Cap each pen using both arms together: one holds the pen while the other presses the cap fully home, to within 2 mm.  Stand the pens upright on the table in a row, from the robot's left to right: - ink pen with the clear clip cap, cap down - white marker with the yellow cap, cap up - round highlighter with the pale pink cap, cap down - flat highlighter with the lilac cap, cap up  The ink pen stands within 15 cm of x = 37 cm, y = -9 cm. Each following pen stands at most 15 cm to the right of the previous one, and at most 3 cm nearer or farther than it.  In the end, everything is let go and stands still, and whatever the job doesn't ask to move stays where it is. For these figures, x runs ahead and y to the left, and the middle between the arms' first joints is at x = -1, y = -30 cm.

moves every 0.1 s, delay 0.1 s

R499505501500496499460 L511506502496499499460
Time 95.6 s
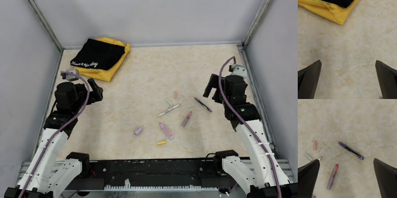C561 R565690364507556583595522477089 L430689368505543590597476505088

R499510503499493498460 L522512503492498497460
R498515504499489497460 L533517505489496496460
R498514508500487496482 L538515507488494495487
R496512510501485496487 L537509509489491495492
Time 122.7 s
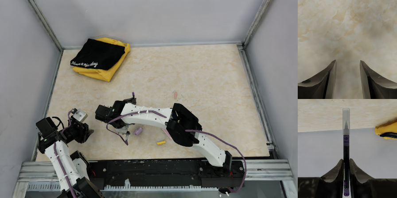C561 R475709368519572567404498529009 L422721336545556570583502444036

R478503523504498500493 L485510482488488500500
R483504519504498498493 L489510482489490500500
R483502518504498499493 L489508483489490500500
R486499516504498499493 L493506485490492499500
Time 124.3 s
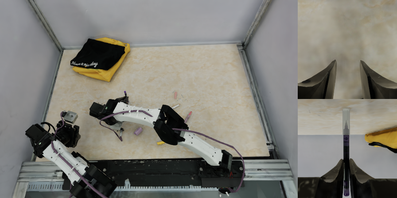C561 R465719375519572567403501526009 L405725330516570569595509469036

R496490509505500502493 L509501494497499493500
R496490508505500502493 L509501494497499493500
R497491507505500502493 L509502495497500494500
R498493505504500501493 L508501497498500496500
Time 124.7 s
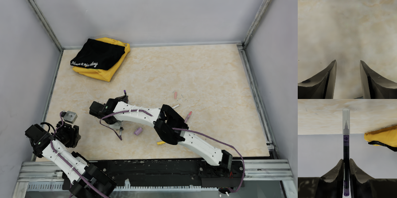C561 R464718376518571568403500526009 L406725329517571568595506470036

R499495502 L506500499
R501497501 L503500500
R501498500
hold
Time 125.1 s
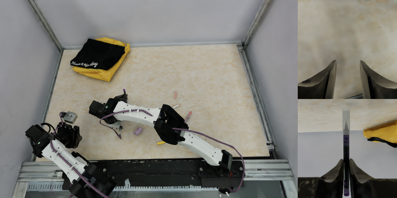C561 R464717377517569570403498525009 L407725328518572567596502472036

hold
hold
hold
hold
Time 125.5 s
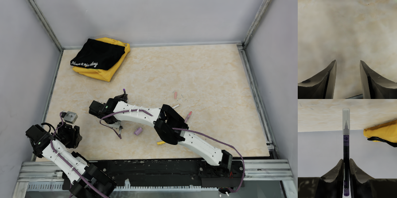C561 R464717377517569570403498526009 L407725328518572567596503471036

hold
R502502500498500500493
R503505501
R503506501
R502508500
R501508500
R500507499
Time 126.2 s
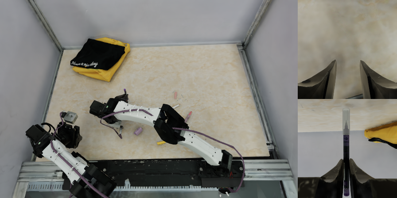C561 R465718378518569570403499526009 L407725328518572567596503471036

R500507499
R500508499
R500506499
R500506499
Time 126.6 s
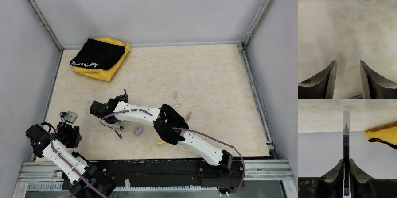C561 R464718378518569570403498526009 L407725328518572567596503471036

R501506499497499500530
R501506498497499500530
R501506498497499500526
R500504498
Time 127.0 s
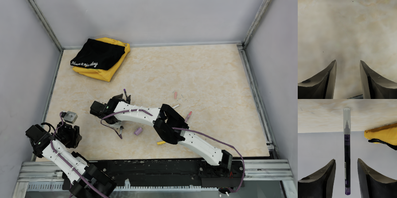C561 R465719378518569570403499526036 L407725328518572567596503471036

R499501499
R498499499
R499498499
R499493495
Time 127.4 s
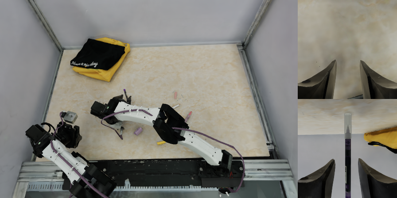C561 R465721378518570569403500525037 L407725328518571568596503471036

R498488491
R503482484 L508501499498504500500
R508476479 L516502498496508500500
R520473473500503502500 L522503496494511501500
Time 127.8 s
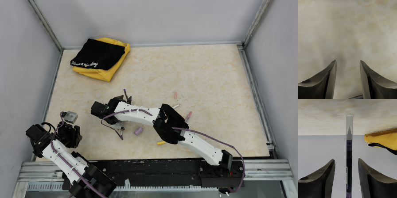C561 R466721377518571568403501525037 L409725329520571567595503468036

R529471469498505503500 L521505493492510501500
R536475469497506504500 L519506490491507502500
R540481472494510505500 L516508488490505502500
R543488474492513505500 L515508487490505502500
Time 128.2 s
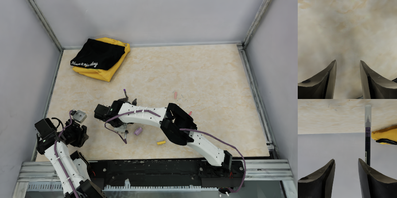C561 R474714370520573566404500529037 L417724329531572562588503453036

R541492476491515505500 L514509487489504502500
R545496477490516505500 L514509487489504502500
R549497479489516504500 L515509487490504503500
R552497479489516505500 L514508488491503503500
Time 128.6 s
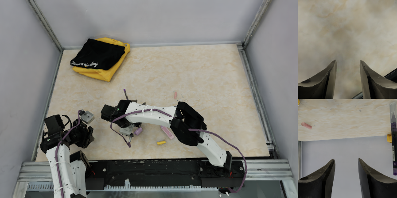C561 R485712363523579557408499539037 L424725327538575554582499443036

R538496486492513504500 L506507491493500504500
R537498487492513504500 L507506493494500504500
R537501487492514505500 L510506494495501504500
R547505484490515504500 L516506493495504504500
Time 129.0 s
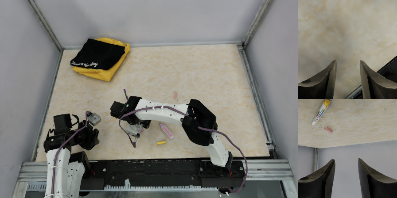C561 R497711360526584548413498550037 L430726324543578546577495436036

R551503487489517506500 L524506493496506503500
R549502489489518508500 L527505495497506503500
R540504490490516508500 L525504499498504503500
R533508492490515508500 L527502503500502502500
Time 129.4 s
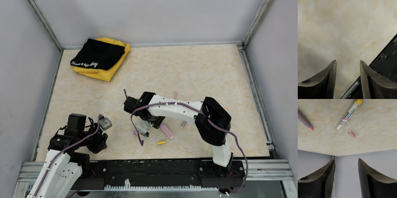C561 R513713357528590535422500563037 L441728318551580532563491423036

R525511495491514508500 L530502506500501502500
R523513497491514509500 L536502506501502501500
R518513500491513509500 L541501508504503500500
R512513502492512509500 L543498513506502498500
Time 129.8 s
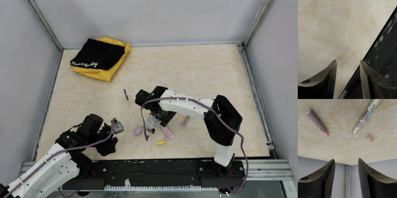C561 R523716357526594523432501573037 L452729314554581520552486416036

R506512503492511509500 L546495516509502496500
R502510501494508507500 L534493519509499496500
R499512501494507506500 L538490521511500494500
R496513502494507506500 L543486523512501493500
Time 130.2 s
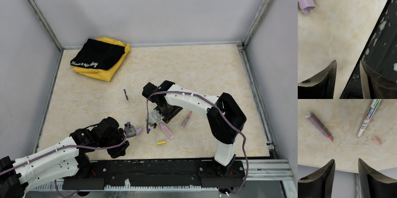C561 R526718359520597516439500579037 L462732312555582513544485411036

R495516504493508507500 L553484522513504491500
R496514504494506505500 L544483521512503492500
R492516506494506505500 L546482524514502491500
R488517507494506506500 L548480525516503490500
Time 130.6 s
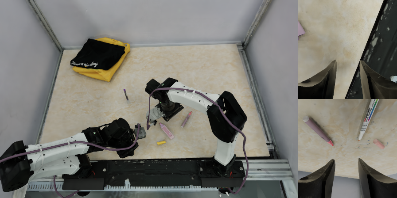C561 R527720360515598511444500583037 L472733312558581511536487408036

R485518509493506507500 L558480525517505490500
R487514508495506506500 L547482524515503491500
R486514508495505507500 L547482526515501491500
R484514508495505507500 L547482528515501491500
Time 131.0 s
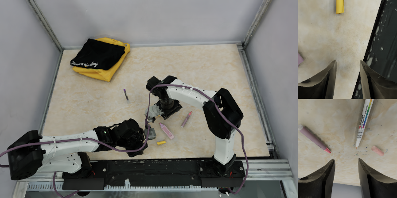C561 R525724362511599506447501585037 L484732314562578511529490405036

R483515509495505507500 L551483527515501492500
R484515509495505507500 L547484526514500493500
R486514506496505506500 L540486525512499493500
R488513504496504505500 L535487525511498494500
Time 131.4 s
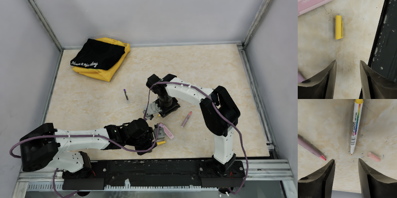C561 R523727364505600503450500587037 L494732316564576512525494403036

R488512504497504504500 L530489524510497494500
R489512504497503503500 L527490523510497495500
R490511504497503503500 L524489521509497495500
R491509503497503503500 L523488520509497495500
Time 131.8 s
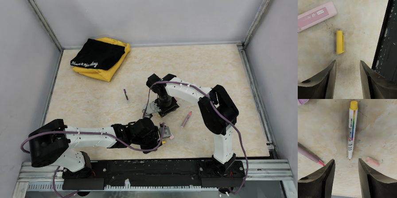C561 R521730365503600502451500587037 L500734318565575512524495403036

R491509503497503502500 L520490520509497495500
R492510502498502502500 L518492519509497496500
R492511502498502501500 L517494518508497496500
R493510501498502501500 L515493518508497496500
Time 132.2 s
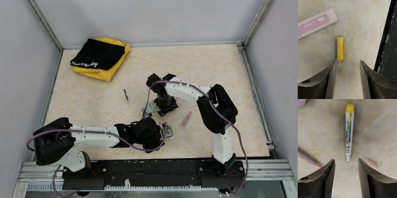C561 R521731366501600501452499588037 L502735319566574513524495403036

R494510499497502500500 L515490518508497496500
R495509498497502500500 L514488518509497495500
R496509498497502500500 L513487518509497496500
R495508498497502500500 L513487517508497496500
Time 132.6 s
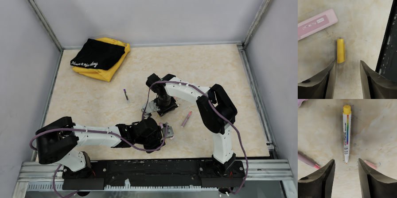C561 R520731366501600502452499588037 L503736319566574513524495403036

R496508498497502500500 L511488517508497496500
R496507498497502500500 L510489515507497497500
R496503499 L507493511505498498500
R497499500 L503497507503498499500
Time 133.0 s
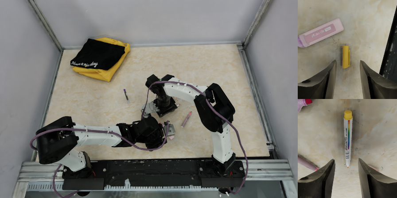C561 R520734366501600499453501588037 L505733322568571517525500403036

R498497501 L501500503
hold
L498502499
L498502498
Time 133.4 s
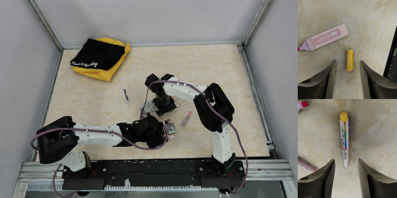C561 R519733366500600500454500589037 L506732324568570520527502404036

L498502498
L498502498
L498502498
L498502498
L498502498
L498502498
R502504499 L498507497499502501500
R503509499 L498512495499505501500
R503514499 L498516495500505501500
R503519497 L498519495500504501500
R503521497 L499517496500503500500
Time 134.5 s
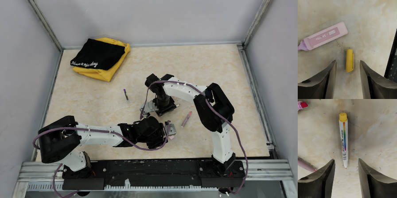C561 R519734366500600500454500589037 L506735324567571519525502403036

R503521497 L501513498
R502518498499499499495 L502510498500503498500
R503516498499499499495 L502508498500503498500
R503513498499499499491 L501506498500502499494
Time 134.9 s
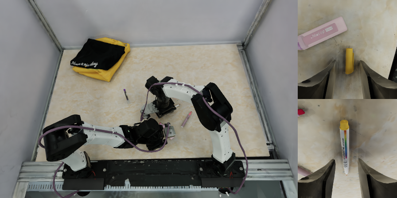C561 R519738366500600500454500589034 L505739323567572519525503403036

R503511497499499499495 L501504498499502499494
R504509497499499499492 L499504497499502500491
R504509496499499499495 L498504497499502500495
R504509496 L498504497
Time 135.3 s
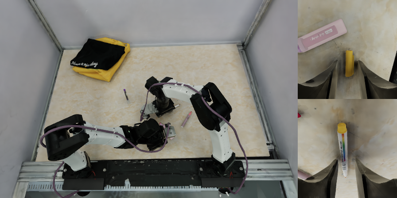C561 R518739367500600500454500589026 L506740324568571519524503403029

R505508496 L498504497
R504507496 L498504497
R502504498 L497504497
R502504498499500500477 L497504497499501501474
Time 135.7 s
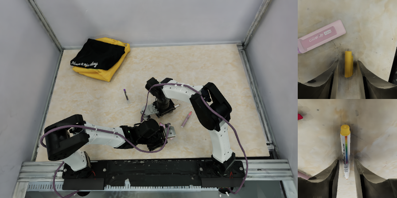C561 R519740366500600499454501589023 L507740323569570518523502403027

R502504498499500500477 L497504498499501502474
R503504497499500499486 L496504499500500502483
R504504496498500499492 L496504500500500502488
R504504496498500499492 L496504499500500502488
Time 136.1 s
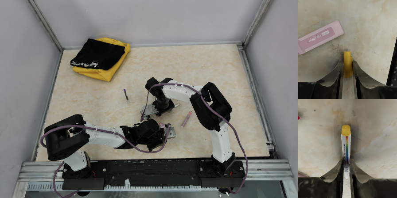C561 R519740367500600500453500589009 L507740323570569517522502402013

R504504496498500499492 L496504500500499502488
R504498496 L496498499
R504493496 L496493500
R503482496 L496482500
R502472497 L495470501
R501465497497508501492 L496463502503500505490
R497459501497516505492 L501456506507501506490
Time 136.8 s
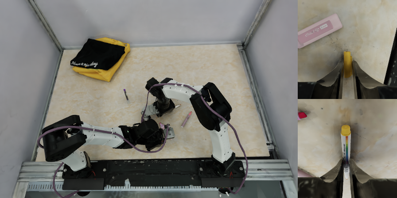C561 R520739365502600497453503588009 L504739321566573516522501402013

R495464503499515506492 L508459508508501503490
R497472501499512505492 L508469506507501500490
R498479499500507503492 L505478505505500499490
R497480500501504503492 L505480505504499497490
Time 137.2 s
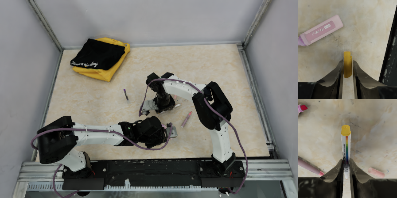C561 R520735365500600494462506592009 L503733322561577516519505402013

R496480503503503503492 L509478506504499495490
R495480504503503503492 L512476506504499493490
R495481505504503503492 L513477506504499493490
R496484504503502503492 L512481505503500494490
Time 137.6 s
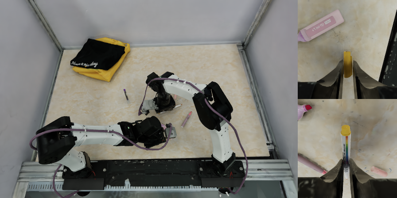C561 R519733365499600493465506593009 L502732322561578517519507402013

R498491502 L508489503502500496490
L503498502
R500503499
R500504500
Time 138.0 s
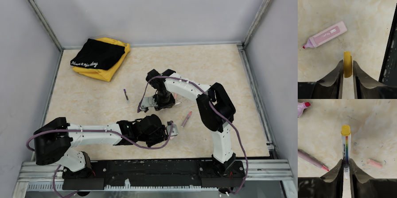C561 R519729365496600496466502594009 L505728323564575519520508402013

R500504500
R500504500
R500504500
R500504500 L499502500
R500504500 L498503499
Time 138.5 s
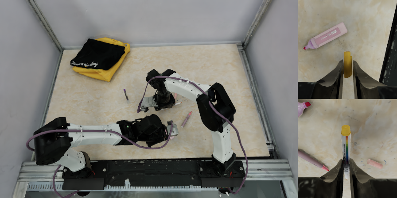C561 R519729365496600496466502594009 L506728323565574519520508402013

R500504500 L498503499
R500504500 L498503499
R500498499497506501492 L497497500502501505490
R499493498495513502492 L495490501504502508490
R498488498493520504492 L494483502507503511490
R498484498492524504492 L495477502509504512490
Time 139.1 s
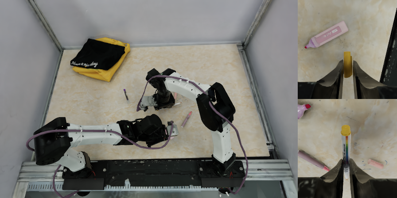C561 R518728365494600495471503596009 L505727324563575520519511402013

R498485495490525504492 L493475503510504514490
R498486492489526504492 L489478503510503515490
R498488490488526503492 L487479504510503516490
R498488490487526503492 L486480505510503517490
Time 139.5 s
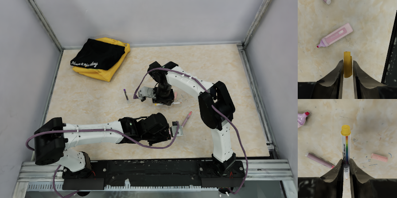C561 R516723366487599491492508599009 L506719325557578525513521403013

R497488491487526503492 L484482505509503518490
R496489491487526503492 L484483505509503518490
R496489490486526503492 L483486505509503519490
R494489490486526503492 L482488504510504520490
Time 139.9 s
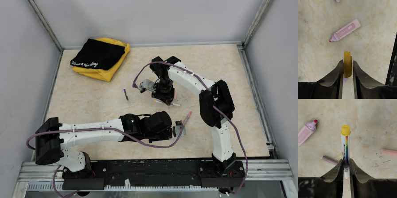C561 R515719364481597486515517597009 L504711327550581530508531405013

R493490491486526503492 L483487505510504519490
R493490491485526502492 L483486506510504519490
R493491491485525502492 L483485507510503519490
R493491491485525502492 L483484507510503519490
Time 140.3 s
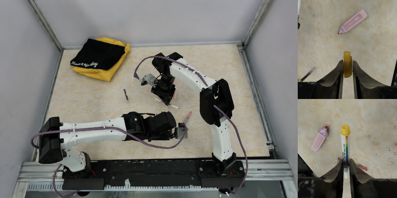C561 R513716363474595481537528589009 L502706328541584536499539408013

R493491491485525502492 L482485507510503519490
R492490492484525502492 L481485507511504519490
R491491493484525502492 L481485507511504519490
R491492493484525502492 L482485508511504519490
